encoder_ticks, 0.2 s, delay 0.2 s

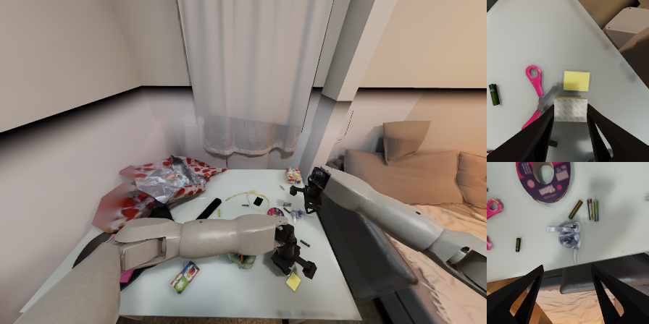R joints -48 -49 59 90 23 -49 85, 600 -269 108, 0 1 -100, 96 -26 0, 77. L joints 56 24 -92 -103 -7 32 69, 353 -122 50, -22 -23 -95, -72 70 0, 49. Torso joints -316. Base. Camera 154 59 733, 79 0 -61, 1 -100 0
1505,1490,2716,3069,2310,1490,3019,77,2689,2326,1007,875,1964,2411,2828,49,-316,0,0,2048

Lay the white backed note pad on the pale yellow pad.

1481,1497,2751,3059,2293,1482,3008,76,2680,2321,997,872,1956,2417,2827,44,-316,0,0,2048
